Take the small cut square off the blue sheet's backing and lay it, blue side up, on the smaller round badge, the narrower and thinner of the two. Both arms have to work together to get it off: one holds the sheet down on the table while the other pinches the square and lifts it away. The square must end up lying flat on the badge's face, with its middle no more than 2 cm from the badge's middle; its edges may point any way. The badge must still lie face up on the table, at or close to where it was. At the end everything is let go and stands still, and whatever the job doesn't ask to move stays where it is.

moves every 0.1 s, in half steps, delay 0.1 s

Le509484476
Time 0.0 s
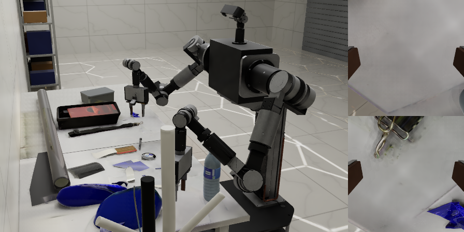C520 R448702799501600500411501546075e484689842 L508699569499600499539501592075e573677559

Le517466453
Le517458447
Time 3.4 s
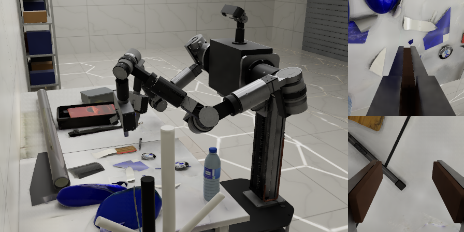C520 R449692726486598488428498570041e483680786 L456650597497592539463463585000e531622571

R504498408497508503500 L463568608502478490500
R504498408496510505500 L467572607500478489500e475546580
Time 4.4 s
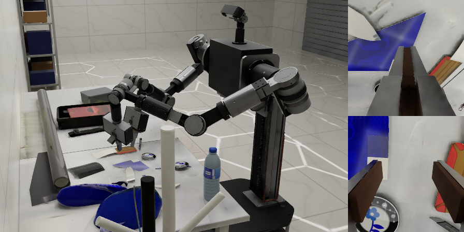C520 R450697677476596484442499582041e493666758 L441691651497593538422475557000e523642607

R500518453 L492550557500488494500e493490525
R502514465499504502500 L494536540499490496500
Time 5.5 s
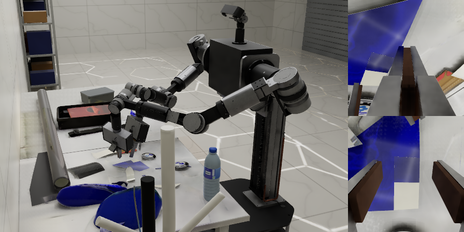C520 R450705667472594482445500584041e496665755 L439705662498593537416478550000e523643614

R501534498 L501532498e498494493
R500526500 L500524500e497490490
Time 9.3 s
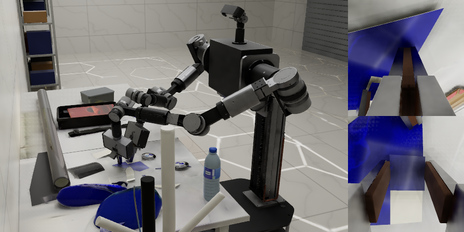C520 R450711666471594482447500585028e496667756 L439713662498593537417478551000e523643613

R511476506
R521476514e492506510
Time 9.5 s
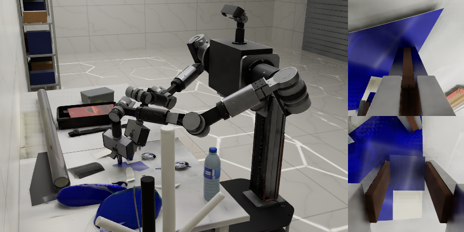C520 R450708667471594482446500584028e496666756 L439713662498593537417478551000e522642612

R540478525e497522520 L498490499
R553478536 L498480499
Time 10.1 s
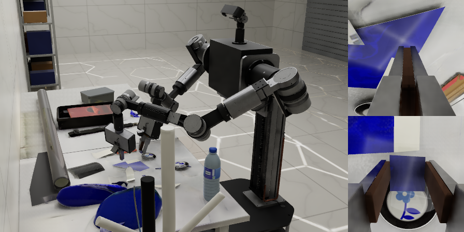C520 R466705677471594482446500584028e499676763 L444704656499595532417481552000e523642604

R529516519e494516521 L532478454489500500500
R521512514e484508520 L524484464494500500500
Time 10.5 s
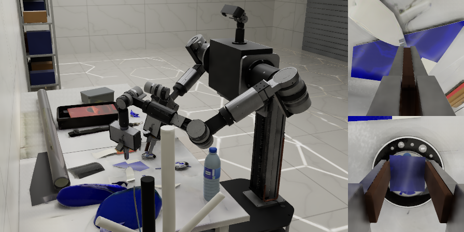C520 R472707681471594482446500584028e499679766 L450699647499597526417485553000e526644595

hold
hold
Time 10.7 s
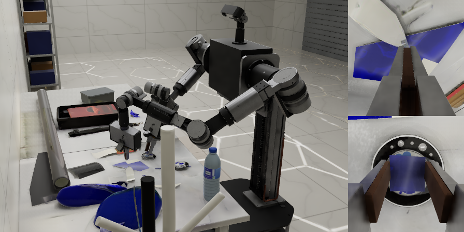C520 R472707681471594482446500584028e499680767 L450699647499597526417485553000e526644595

R500506500
R498512499
R498514499
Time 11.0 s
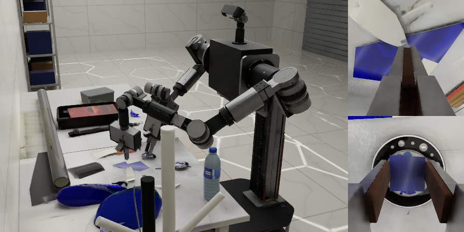C520 R472708680471594481446500584028e499680767 L450699647499597526417485553000e526644595

R500512500
R500508500e485496507
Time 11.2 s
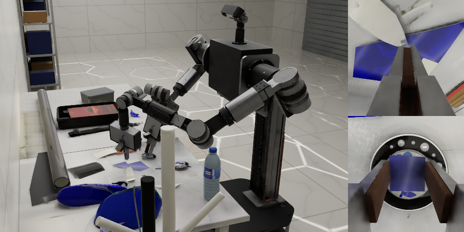C520 R472709680471594481446500584028e499680767 L450699647499597526417485553000e526644595

R500506500e480494508
hold
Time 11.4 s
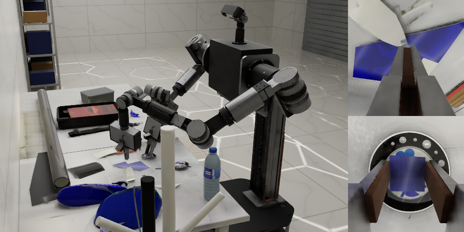C520 R472710680471594481446500584028e498680768 L450699647499597526417485553000e526644595

hold
hold
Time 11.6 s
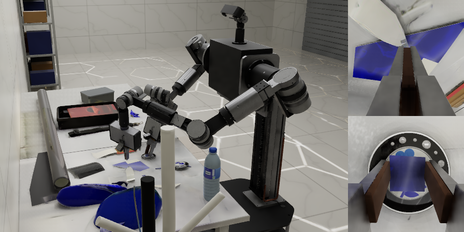C520 R472710680471594481446500584028e497680768 L450699647499597526417485553000e526644595

hold
R498500499500500500514
R500500500500500500513
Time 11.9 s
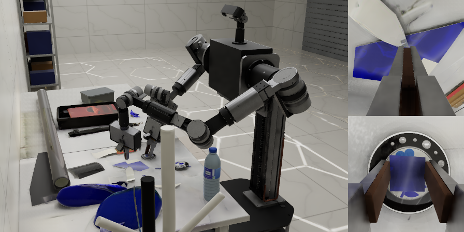C520 R472710680471594481446500584032e497680768 L450699647499597526417485553000e526644595

R500500500500500500505
hold
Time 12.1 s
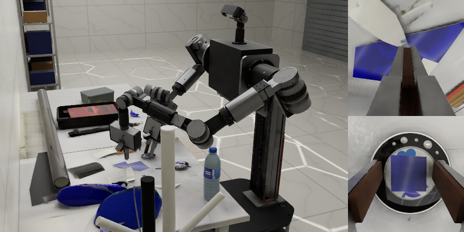C520 R472711680471594481446500584041e497680768 L450699647499597526417485553000e526644595

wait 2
R500490500
R500480500
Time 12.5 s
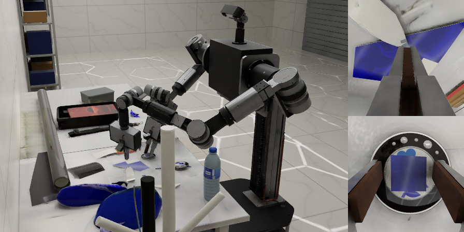C520 R472710680471594482446500584041e497679768 L450699647499597526417485553000e526644595

R500466500
R500456500
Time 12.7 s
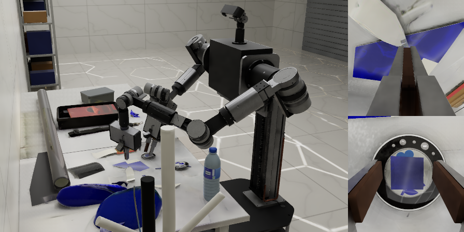C520 R471708681471594482447500585041e496678767 L450699647499597526417485553000e526644595

R501458498
R501462498
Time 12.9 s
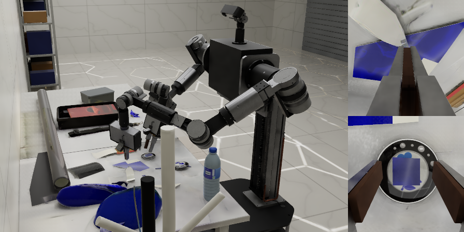C520 R472703681471594482447500585041e495676766 L450699647499597526417485553000e526644595

R499478497e487486495
R499494497e489492500
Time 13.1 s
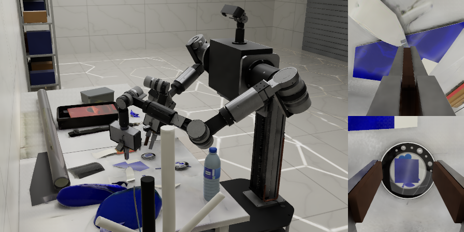C520 R472700680471594482447500585041e494675765 L450699647499597526417485553000e526644595

hold
hold
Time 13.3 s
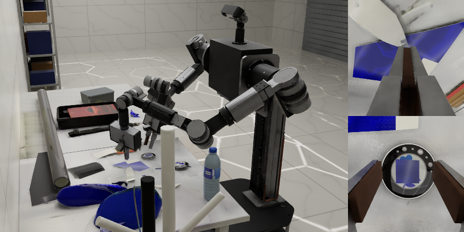C520 R472699680471594482446500584041e493674765 L450699647499597526417485553000e526644595

hold
hold
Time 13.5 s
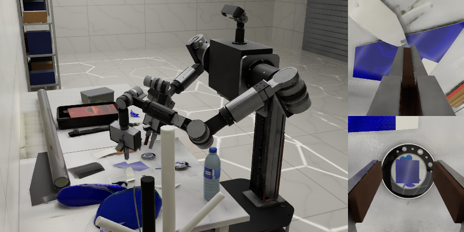C520 R472699680471594482446500584041e493674765 L450699647499597526417485553000e526644595

hold
hold
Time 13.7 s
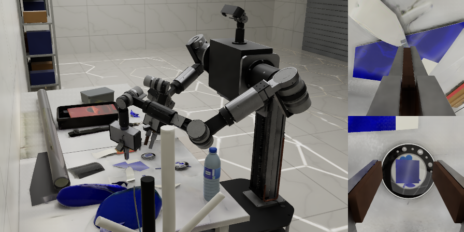C520 R472699680471594482446500584041e493674765 L450699647499597526417485553000e526644595

hold
hold
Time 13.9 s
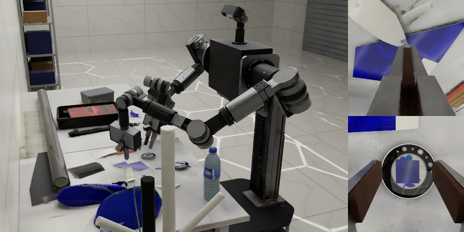C520 R472699680471594482446500584041e493674765 L450699647499597526417485553000e526644595

hold
hold
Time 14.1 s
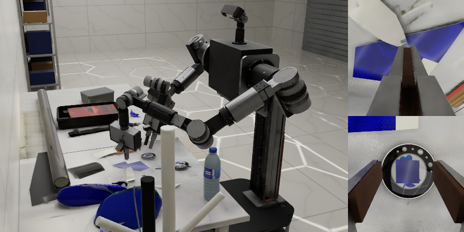C520 R472699680471594482446500584041e493674765 L450699647499597526417485553000e526644595

hold
hold
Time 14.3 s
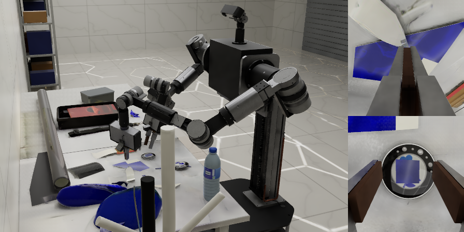C520 R472699680471594482446500584041e493674765 L450699647499597526417485553000e526644595

hold
hold
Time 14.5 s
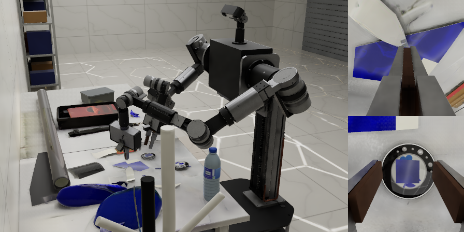C520 R472699680471594482446500584041e493674765 L450699647499597526417485553000e526644595

done
